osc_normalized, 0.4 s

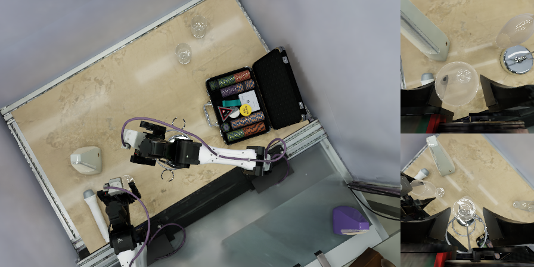R 307 59 295, 54 48 -69, 70 -72 4, 87. L 227 243 138, 78 -21 -59, -26 -96 -1, 87. Camera 174 -78 1572, 5 -4 -100, -52 -86 1

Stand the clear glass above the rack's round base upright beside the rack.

[0.000, -0.005, -0.004, -0.008, -0.001, 0.000, -1.00, -0.197, 0.054, 0.164, -0.021, -0.096, 0.011, -1.00]
